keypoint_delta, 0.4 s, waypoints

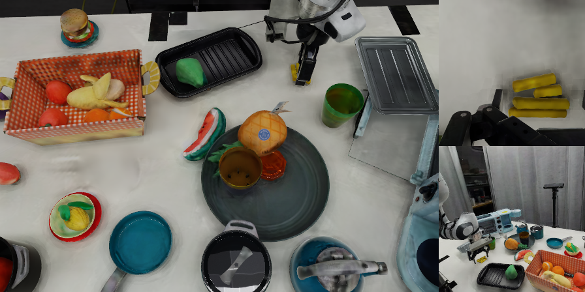R 197 608 512, 0 100 -1, 19 1 98, 88. Camera 617, 0 89 45, 100 1 0

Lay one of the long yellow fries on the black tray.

R500500502508500539492500461
